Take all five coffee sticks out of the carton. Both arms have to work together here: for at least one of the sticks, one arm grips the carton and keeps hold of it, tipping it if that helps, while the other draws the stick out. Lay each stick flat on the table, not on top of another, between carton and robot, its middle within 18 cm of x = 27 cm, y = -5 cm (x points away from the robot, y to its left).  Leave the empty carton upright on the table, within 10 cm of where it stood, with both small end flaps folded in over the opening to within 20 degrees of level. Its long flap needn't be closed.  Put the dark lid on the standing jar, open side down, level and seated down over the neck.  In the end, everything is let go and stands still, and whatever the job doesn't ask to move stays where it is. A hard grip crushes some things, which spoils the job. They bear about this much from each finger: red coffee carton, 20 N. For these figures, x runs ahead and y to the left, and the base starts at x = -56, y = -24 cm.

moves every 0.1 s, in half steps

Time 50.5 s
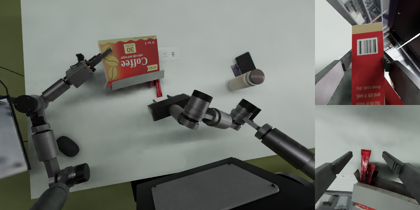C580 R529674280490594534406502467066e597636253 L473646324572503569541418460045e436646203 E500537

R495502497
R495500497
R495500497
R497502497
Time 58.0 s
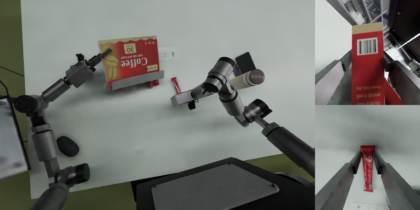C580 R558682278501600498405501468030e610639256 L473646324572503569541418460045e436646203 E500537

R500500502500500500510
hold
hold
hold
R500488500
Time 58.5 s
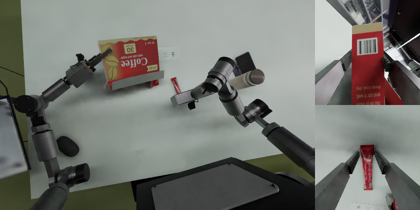C580 R558681278502600498405501468035e610639257 L473646324572503569541418460045e436646203 E500537

R500476500
R500478500500500500530
R500484500500500500530
R500486500500500500520
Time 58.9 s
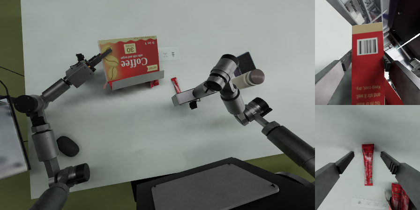C580 R558677279502600498405501468062e609638258 L473646324572503569541418460045e436646203 E500537

R500484500500500500507
R500490500
hold
hold
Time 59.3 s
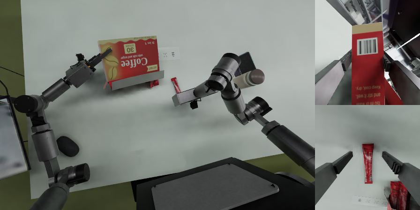C580 R558676279502600498405501468065e608637258 L473646324572503569541418460045e436646203 E500537

hold
R480504508506502501500e490498498
R431508524520502504500e468490495
R380506541535502510500e446482492
R354498547544500514500e437478490
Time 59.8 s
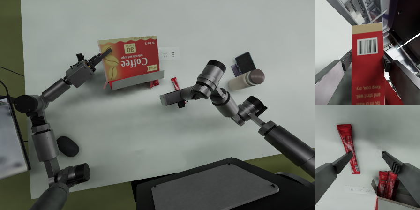C580 R540677285496599516405501470065e601635257 L473646324572503569541418460045e436646203 E500537

R364488539542496515500e441478489
R409486523528496510500e461484491
R463492508511498505500e482492496
R491498502
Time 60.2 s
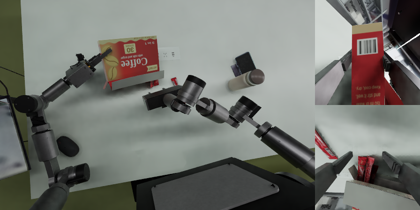C580 R524675289490594532405500468065e594632256 L473646324572503569541418460045e436646203 E500537

hold
hold
hold
R503508507502508500476
R505516515504516501476
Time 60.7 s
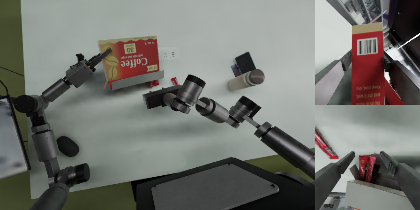C580 R525676290491594533404500473051e594632256 L473646324572503569541418460045e436646203 E500537

R507518516504518501486
R507518516504518501500
R504516517504514501500
R502514517504512499500
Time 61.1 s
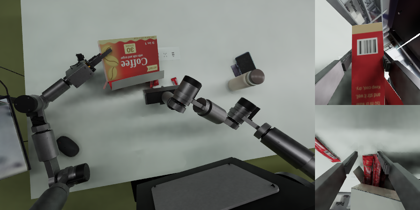C580 R526680294495593537401500485043e594633255 L473646324572503569541418460045e436646203 E500537

R500508520502508500500
R497504522
R499502524
R497502524
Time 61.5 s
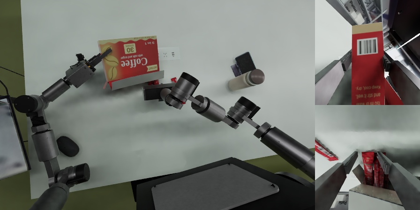C580 R525681298495593538401500487042e593632255 L473646324572503569541418460045e436646203 E500537

R496502526
R496502526
R499502514
R499502504
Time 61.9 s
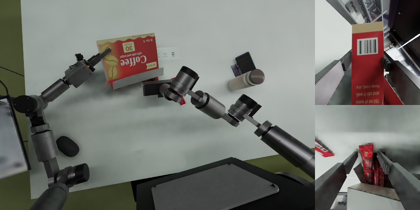C580 R524681302495593537401500486042e592631257 L472646324572503569542418460045e436646203 E500537

R500500500500500500460
R500500500500500500460
R500500500500502498468
R500500500500502500476
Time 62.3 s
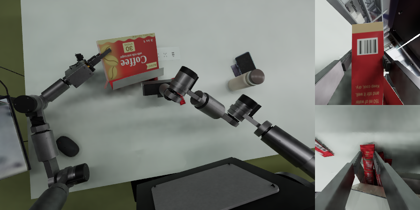C580 R524681302495593537401500487023e592630257 L473646324572503569541418460045e436646203 E500537

R500500500500500500477
R502500500500500500478
R500500500500500500478
R503500488496500499490
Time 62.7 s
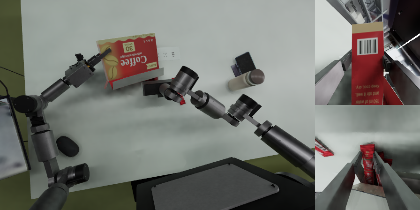C580 R525681302495593537401500487022e592630257 L473646324572503569541418460045e436646203 E500537

R503500476494500499490
R502500472492500498490
R505500470492500500490
R504498472492500500490
